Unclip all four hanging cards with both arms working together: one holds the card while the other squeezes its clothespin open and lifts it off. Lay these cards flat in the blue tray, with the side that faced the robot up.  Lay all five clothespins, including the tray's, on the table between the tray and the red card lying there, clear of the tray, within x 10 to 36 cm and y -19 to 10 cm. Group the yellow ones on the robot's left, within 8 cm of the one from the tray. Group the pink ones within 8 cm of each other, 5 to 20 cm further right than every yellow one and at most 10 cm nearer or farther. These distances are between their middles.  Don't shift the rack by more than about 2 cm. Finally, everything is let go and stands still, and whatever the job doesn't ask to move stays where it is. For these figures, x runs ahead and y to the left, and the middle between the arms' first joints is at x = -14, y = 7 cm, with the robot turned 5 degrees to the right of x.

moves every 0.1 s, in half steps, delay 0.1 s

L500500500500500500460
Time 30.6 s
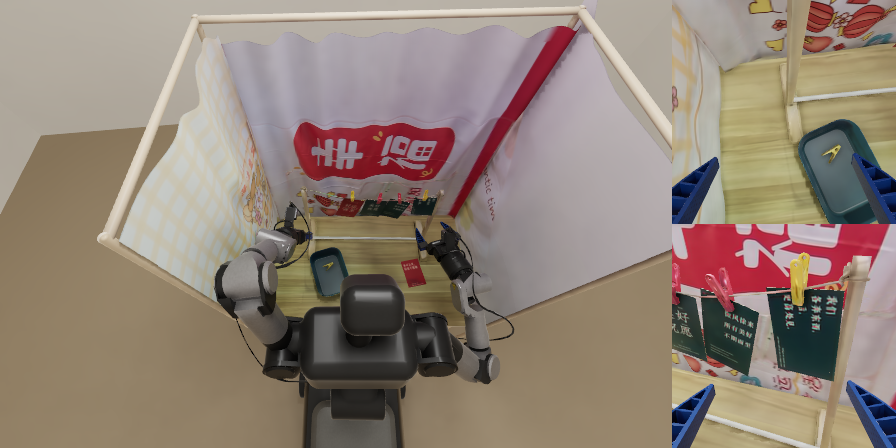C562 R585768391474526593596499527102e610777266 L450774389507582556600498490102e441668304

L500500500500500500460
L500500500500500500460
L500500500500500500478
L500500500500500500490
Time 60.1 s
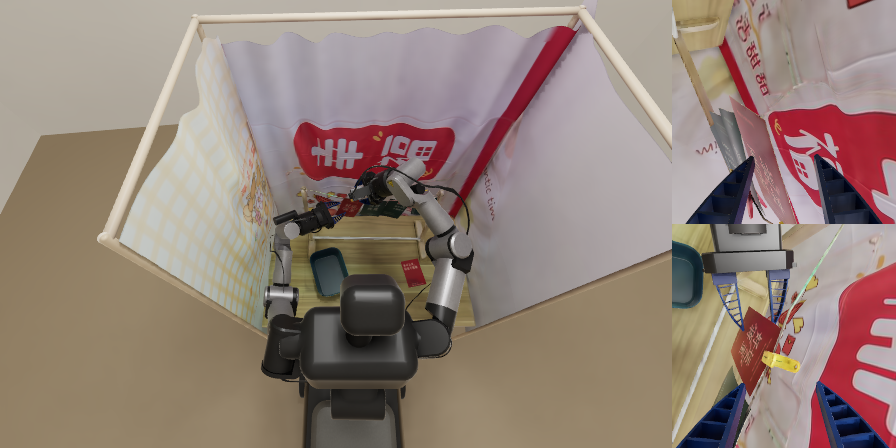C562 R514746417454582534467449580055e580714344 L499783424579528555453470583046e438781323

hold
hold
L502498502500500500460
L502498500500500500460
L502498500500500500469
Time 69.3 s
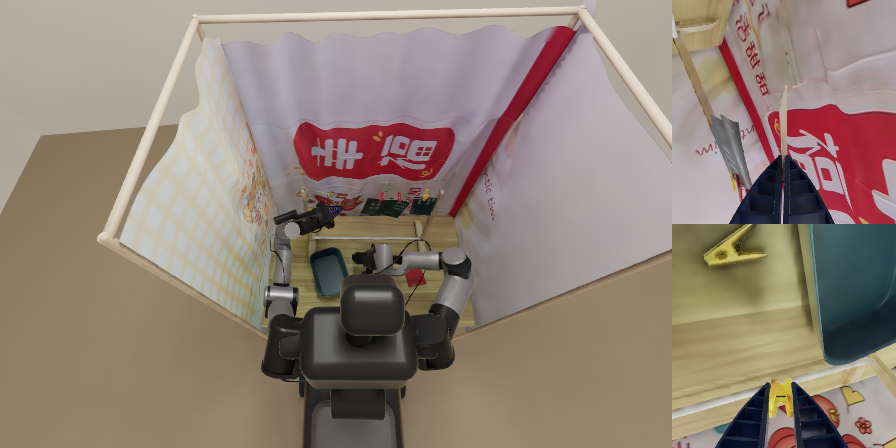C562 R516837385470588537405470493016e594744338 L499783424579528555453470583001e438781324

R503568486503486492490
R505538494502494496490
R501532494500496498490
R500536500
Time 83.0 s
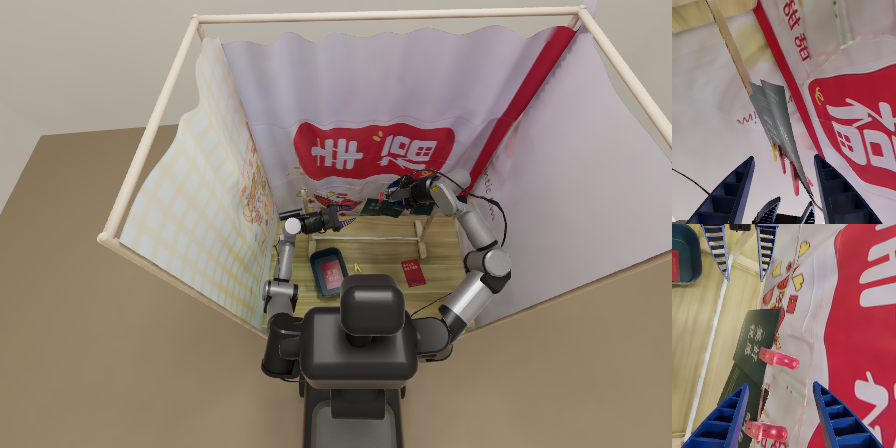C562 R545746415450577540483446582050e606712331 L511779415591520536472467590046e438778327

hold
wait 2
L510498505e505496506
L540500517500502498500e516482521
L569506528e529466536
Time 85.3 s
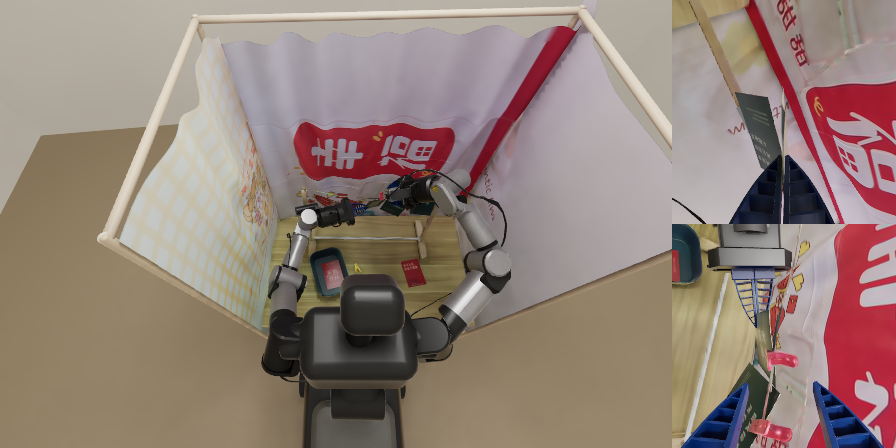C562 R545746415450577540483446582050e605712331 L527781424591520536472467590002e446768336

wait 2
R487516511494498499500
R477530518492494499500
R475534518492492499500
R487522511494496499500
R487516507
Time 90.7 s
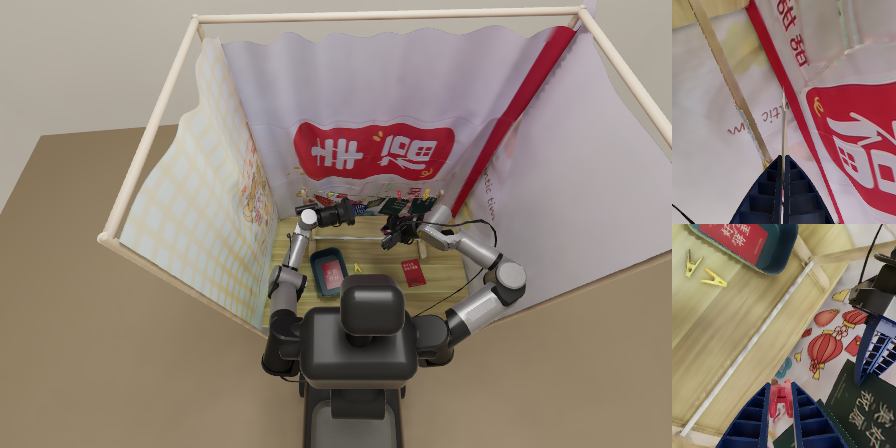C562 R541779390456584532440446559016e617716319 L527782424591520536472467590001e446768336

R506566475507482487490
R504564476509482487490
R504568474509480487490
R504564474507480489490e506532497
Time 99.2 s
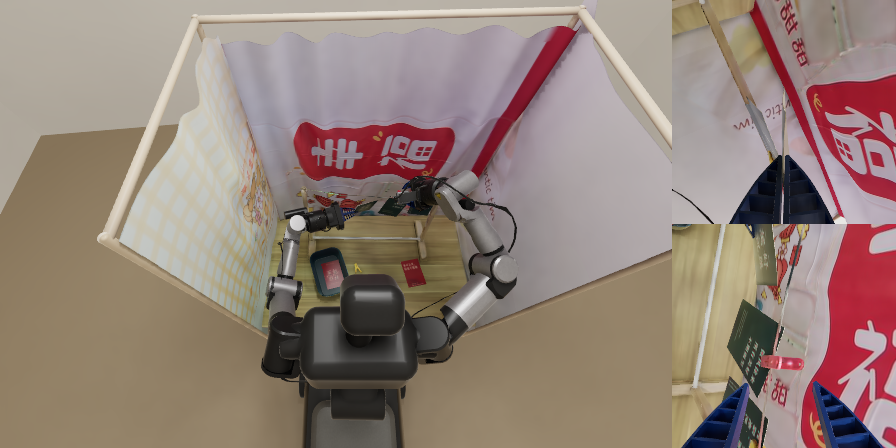C562 R560744414468582548481445581049e609713327 L515782418591521535472467590001e441775330

L498576436501536558499e480460526
L463604421497544579499e475444532
L407616422492542593499e471436533
L354604436490534597499e468432529
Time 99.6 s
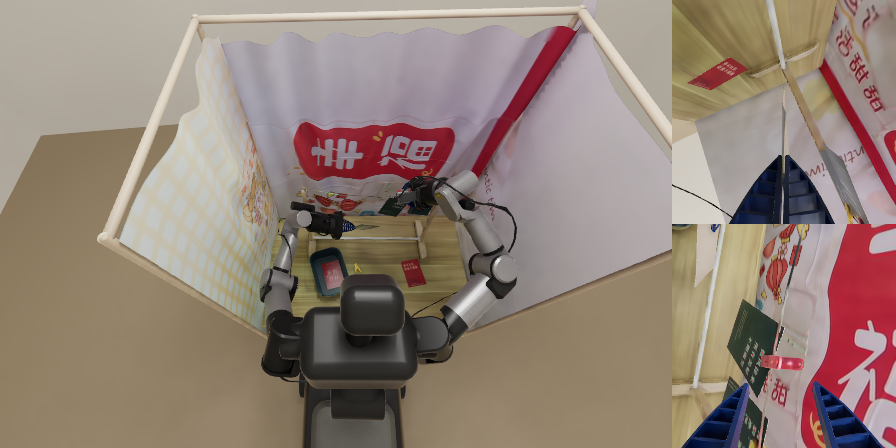C562 R560744414468582548481445581050e609713327 L510800404578561511513466593001e437767335

L329574452490524591499e470436523
L341540470490514573499e477448516
L394514483494506545499e487466509
L457502496498502518499e494486505
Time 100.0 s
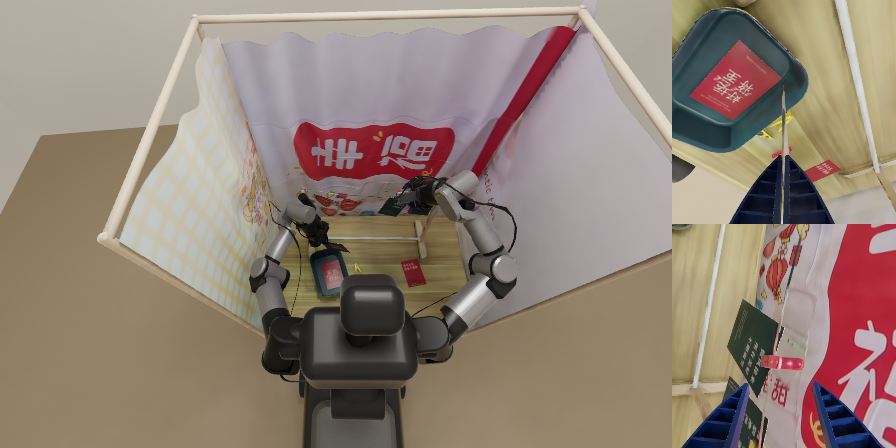C562 R560744414468582548481445581050e609713327 L478814394532595495541491591001e432756339

L492500501
hold
hold
hold
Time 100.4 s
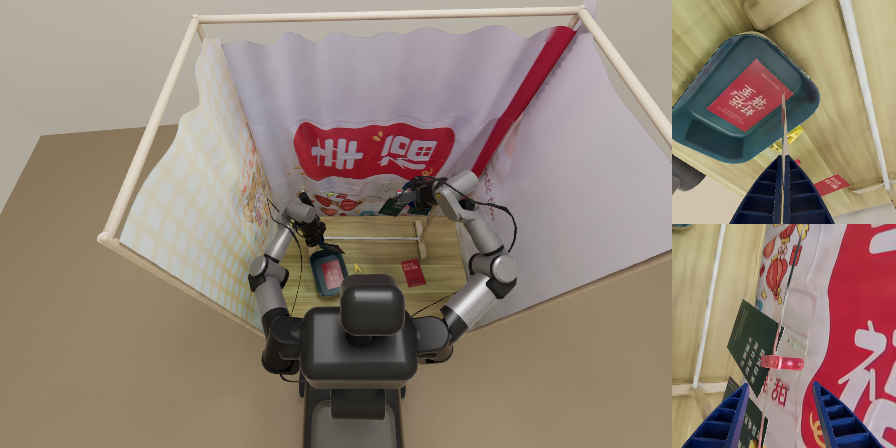C562 R560744414468582548481445581050e609713327 L475815394527596495542493591001e432755339

L501510494501506506499e504502500
L502542476502524518499e516512501
L504576455501546534499e532524501
L503598442502562544499e544532500
L505600437502572548499e550534496
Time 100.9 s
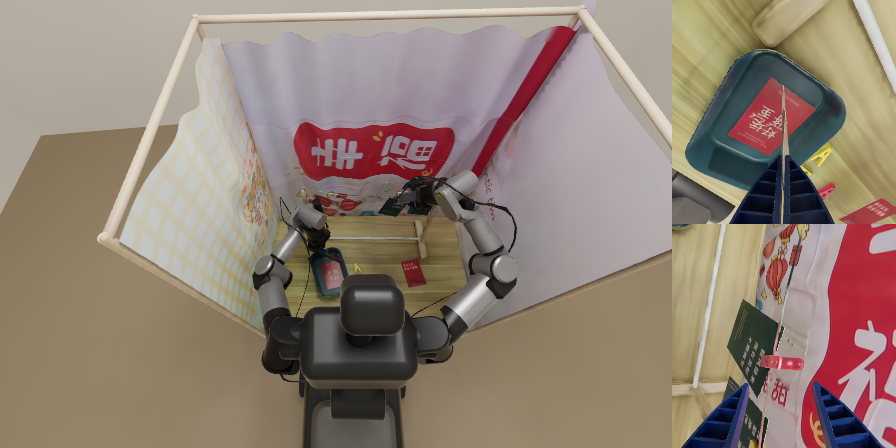C562 R560744414468582548481445581050e609713327 L475825388508599492562501578001e436758340

L503590440502576548499e552534494
L504572449502572544499e547530492
L505550463501558534499e538524493
L504528480502536520499e524516494
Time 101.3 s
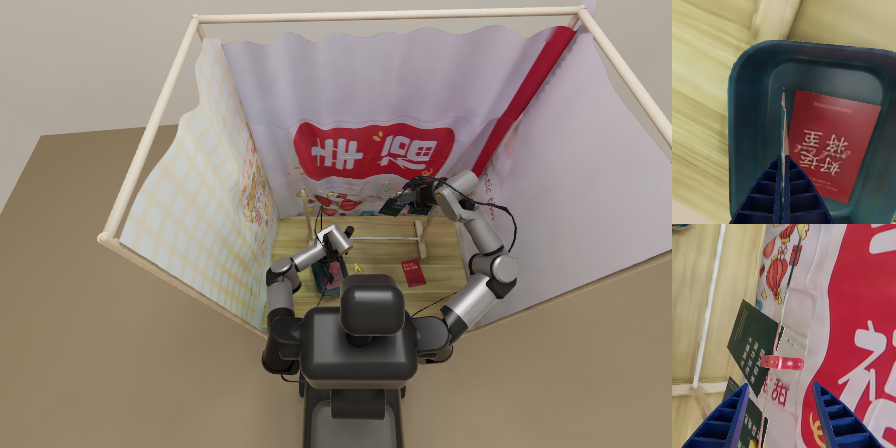C562 R560744414468582548481445581050e609713327 L476842378472596500589526537001e446764339

L501512492501514508499e506506497
L500504496
hold
hold
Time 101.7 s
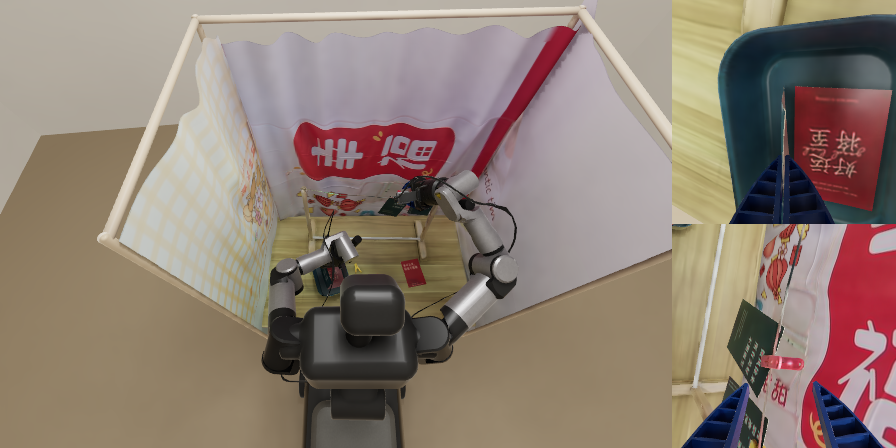C562 R560744414468582548481445581050e609713327 L476844376467594504591531528001e448765338

hold
L500500500500500498540
L500500500500500498540
L500500500500500500533
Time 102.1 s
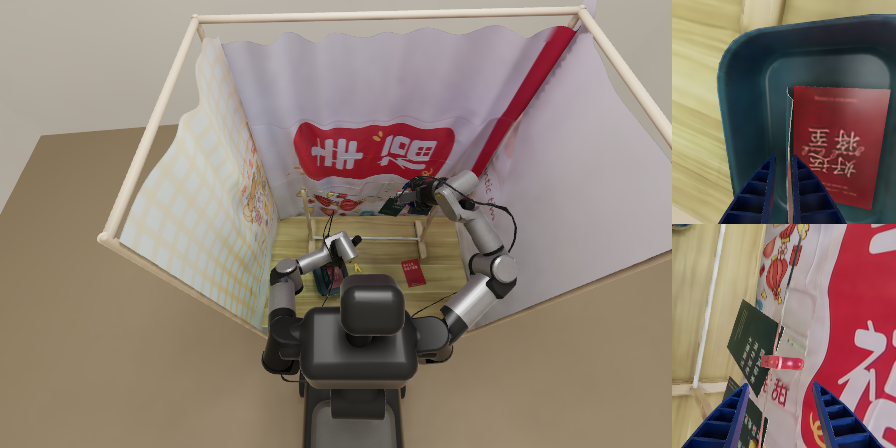C562 R560744414468582548481445581050e609713327 L476844376467594504591531527023e448765338

L502500498500500500513
hold
hold
hold
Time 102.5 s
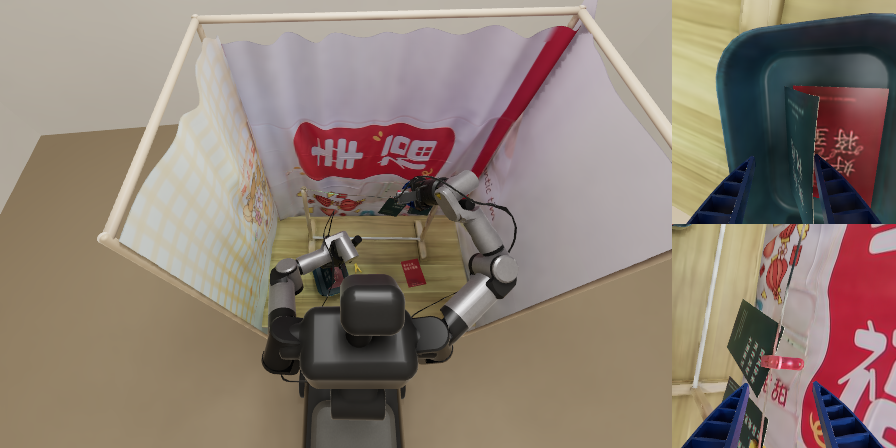C562 R560744414468582548481445581050e609713327 L476844376467594504591531527045e449765338

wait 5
L517488507e517492507
L550464516e547476514
L560456519e558470515
L535474513e531482509
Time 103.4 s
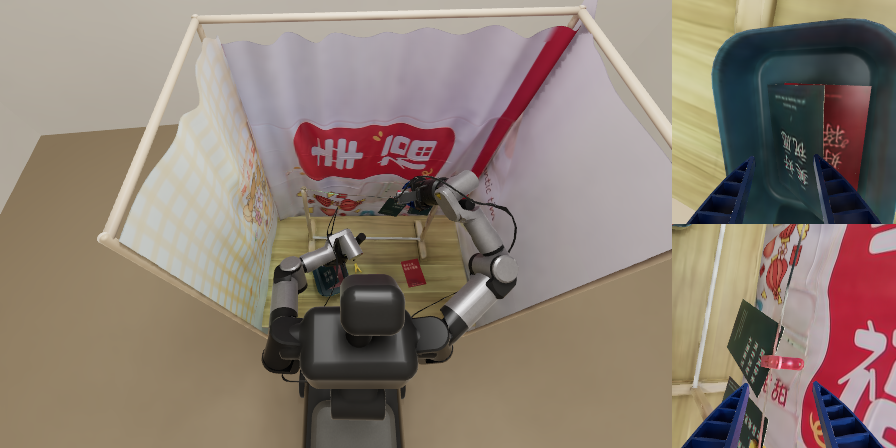C562 R560744414468582548481445581050e609713327 L482840377467594503591531528045e453763339

L506494505
hold
hold
hold
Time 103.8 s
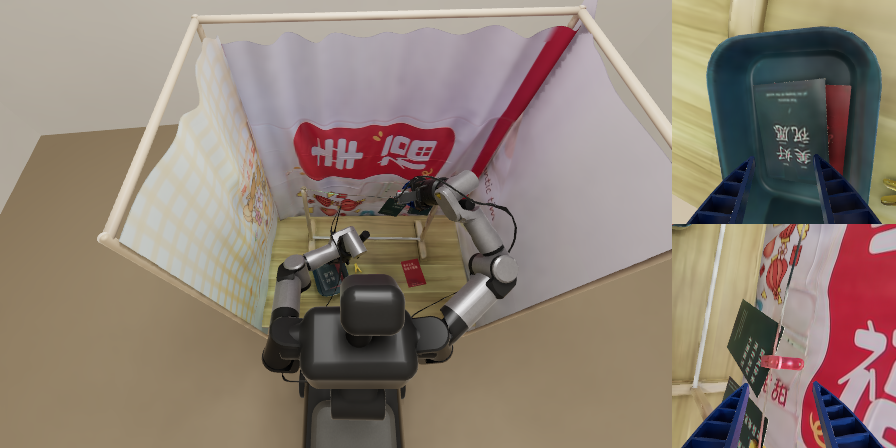C562 R560744414468582548481445581050e609713327 L484839378467594504591531528045e456761340

hold
L514502499499498494500e500500500
L544508494498492480500e496506498
L584510491497480460500e492512495
L619504488495470442500e485518491
L648484495494460428500e481524488
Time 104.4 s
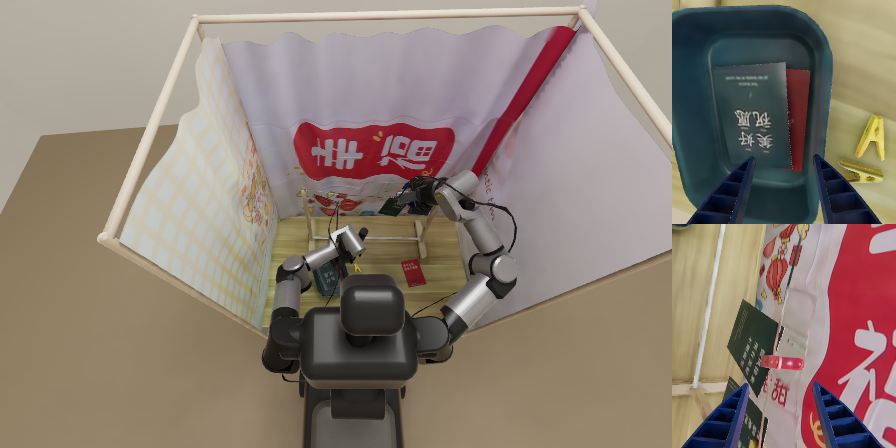C562 R560744414468582548481445581050e609713327 L497840377487599500592512537045e455763339

L659454510491450418500e479526486
L655416531486442411500e475528484
L635382557484438409500e474530482
L601356582482434411500e474530480
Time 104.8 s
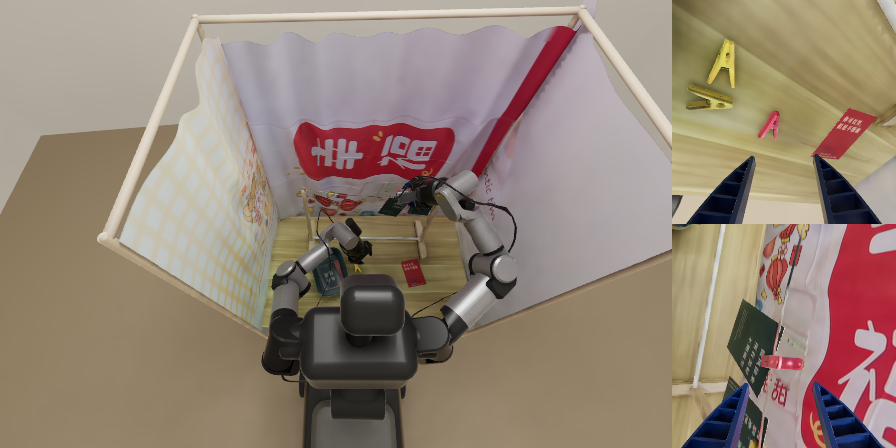C562 R560744414468582548481445581050e609713327 L531827381548588500563465569045e451768337

L559340599480434413500e474530478
L513340609481438419500e474528478
L477354606482444429500e476524480
L456376594485454439500e480520482
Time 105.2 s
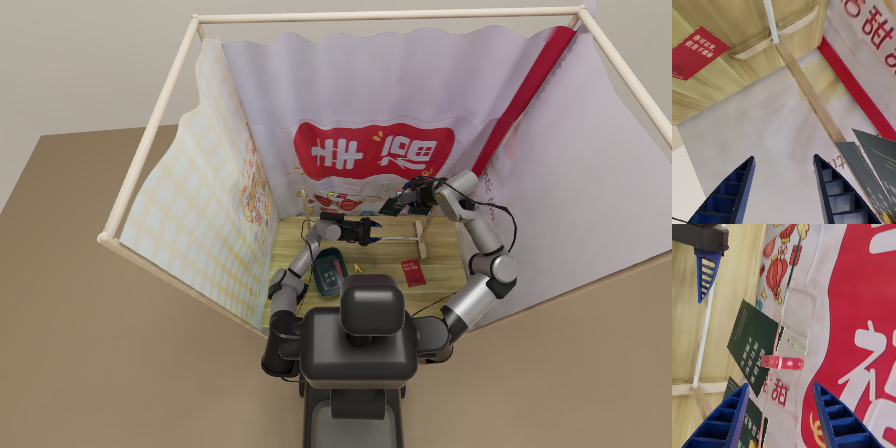C562 R560744414468582548481445581050e609713327 L542793402586546523498457590045e446773333

L452410570490466455500e485514485
L464450543494480474500e491510491
L483484515497494490500e498504496
L496498502
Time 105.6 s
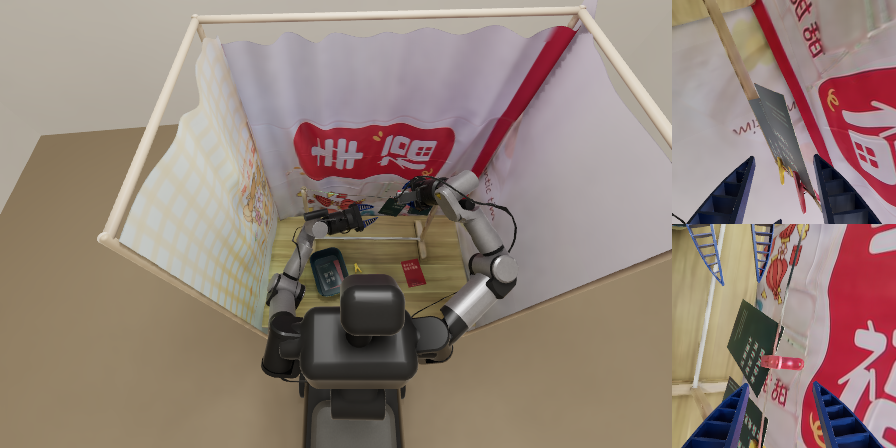C562 R560744414468582548481445581050e609713327 L534777415589523539469467589045e444776330

hold
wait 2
L510500501e503494506
L536500503498504498500e512480519
L559504509498508498500e523460534
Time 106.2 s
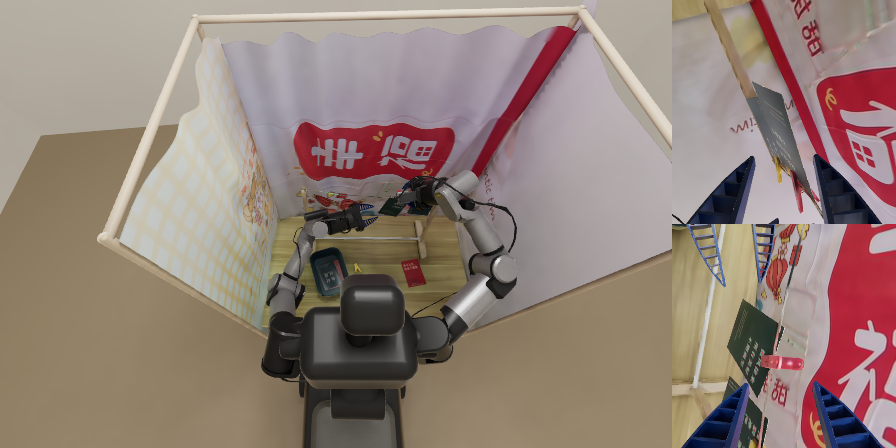C562 R560744414468582548481445581050e609713327 L536777415589522539469468590045e444775331

L560508523e530448540
L545512538500498502500e531444537
L526512544502494504500e527450532
L509508535503494506500e520466520
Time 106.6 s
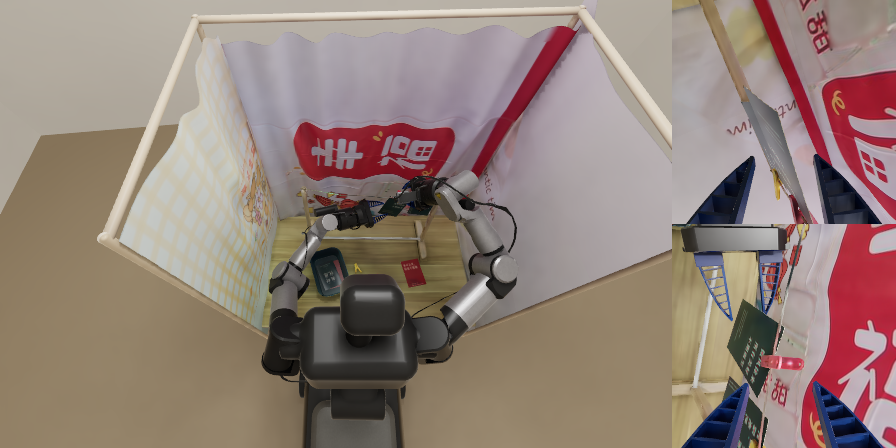C562 R560744414468582548481445581050e609713327 L547779421590521538469469590045e449766338

L501502516e509484507
L502498504
hold
hold
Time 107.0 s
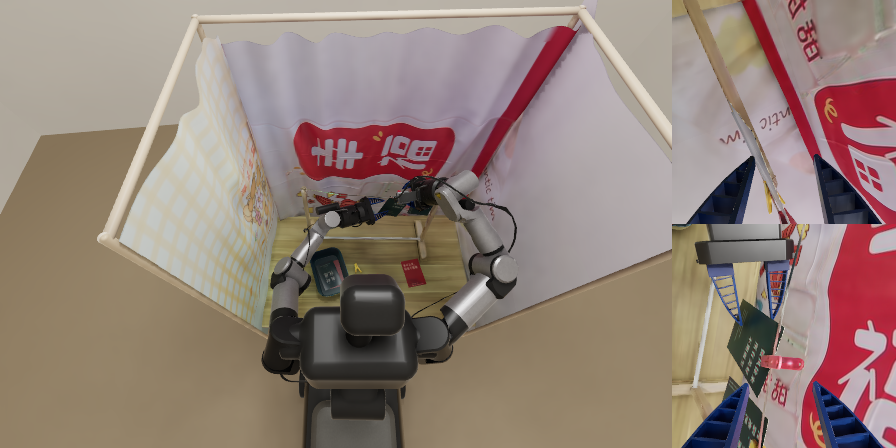C562 R560744414468582548481445581050e609713327 L547780424589523540468468589045e451762340

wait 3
L500500500500500500460
L500500500500500500460
L500500500500500500470
L500500500500500500490
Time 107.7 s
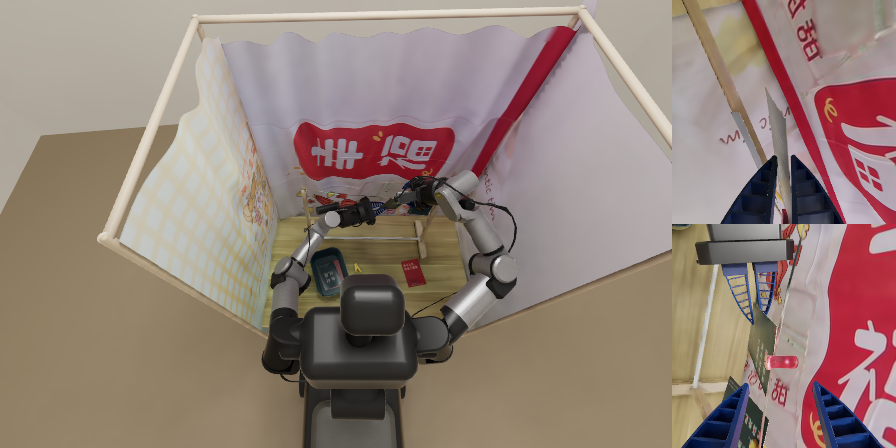C562 R560744414468582548481445581050e609713327 L547779424589523540468468589006e451762340

hold
hold
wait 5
R493518507496498498500
R485534513492494499500
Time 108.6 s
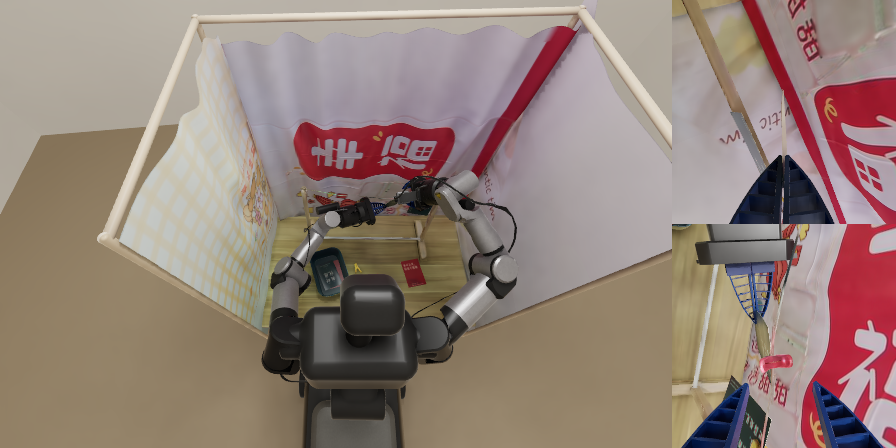C562 R559745414468582548481445581050e609713328 L547779424589523540468468589001e451762340

R485538513492494499500
R491524509494496499500e489488507
R493518507e494484501
R499514510
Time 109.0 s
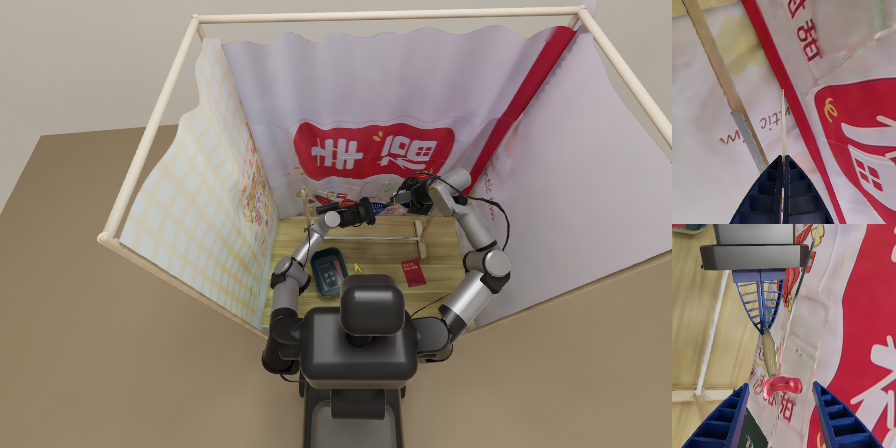C562 R556751416467584542477450583050e606713331 L547779424589523540468468589001e451762340

R497516508
R495514506
R496516504
R497514506e498490498
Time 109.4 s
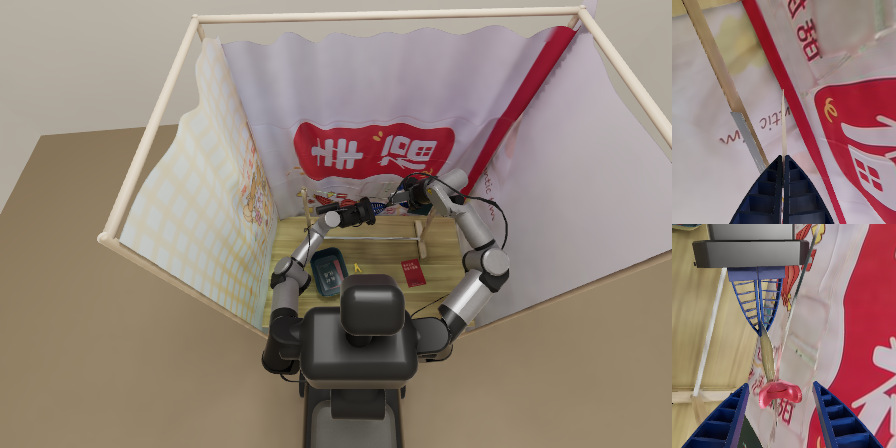C562 R555754418467584542477449583050e605713332 L547779424589523540468468589001e451762340

R497514506e498488498
R503508506
R502504502500500500460
R500502500500500500460
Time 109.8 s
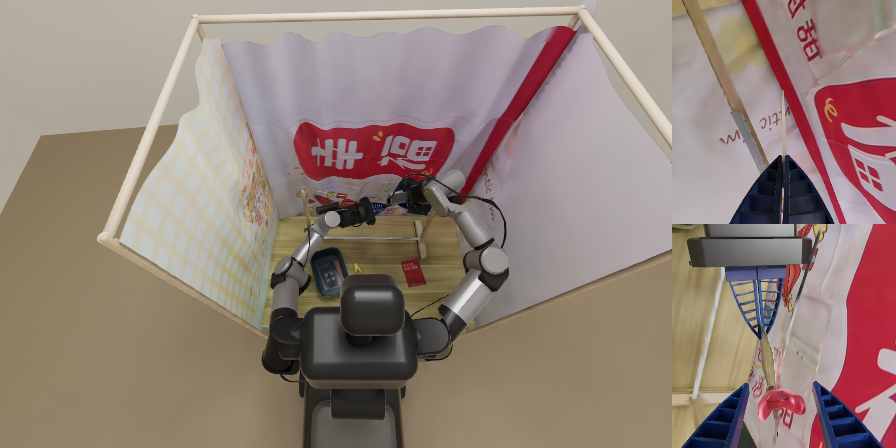C562 R555756419467585542477450583042e604712332 L547779424589523540468468589001e451762340

R500502500498500500465
R500500500498500500483
R500500500500500500485
R500500500500500502485
